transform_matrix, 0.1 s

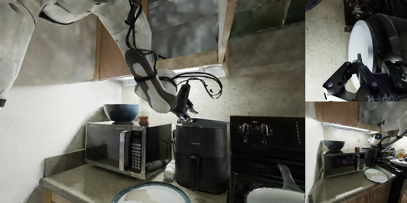R 744 -151 337, 74 -54 -39, -40 10 -91, 39. Camera -30 -286 359, 90 43 7, 43 -90 1
matrix: -0.536 -0.397 0.745 0.744 -0.833 0.103 -0.544 -0.151 0.139 -0.912 -0.386 0.337; gripper: 0.039

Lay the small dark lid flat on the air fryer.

matrix: -0.539 -0.397 0.743 0.718 -0.830 0.103 -0.547 -0.141 0.140 -0.912 -0.385 0.338; gripper: 0.040
